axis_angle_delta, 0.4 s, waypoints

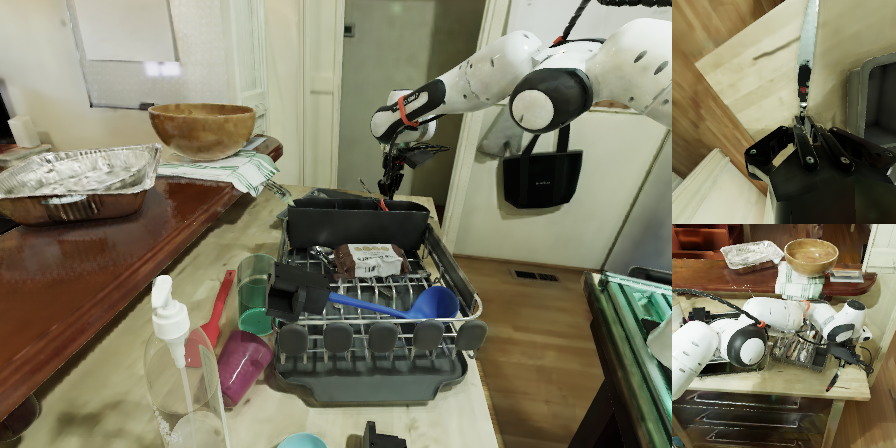R 653 -424 14, 2 -1 -100, 20 98 0, 12. Camera 382 615 452, 36 -82 -45, -91 -42 4

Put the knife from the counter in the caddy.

position: -0.1 -0.1 5.0; rotation: -0.88 0.15 -0.46 0.4; gripper: 0.0
